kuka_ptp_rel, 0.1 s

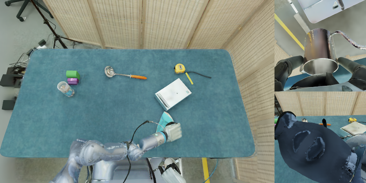R joints 2 -106 -33 -61 -104 94 -66, 130 -209 -18, 43 -13 -89, 38 92 6, 61, tips -7 89 121, -25 143 138, -26 77 91, -40 74 78, -56 68 70. L joints -104 -122 -8 -55 35 29 58, 309 -211 10, 9 8 -99, 18 -98 -6, 26, tips -5 94 114, 15 125 141, 25 76 97, 36 77 77, 51 74 68. Camera 221 -25 869, 36 -1 -93, 1 -100 1

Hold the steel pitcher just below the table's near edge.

R: GRIP(15.6)
L: PTP_REL {A1 -0.20, A2 0.43, A3 1.04, A4 -0.78, A5 0.00, A6 0.77, A7 -0.64}
L: GRIP(26.1)
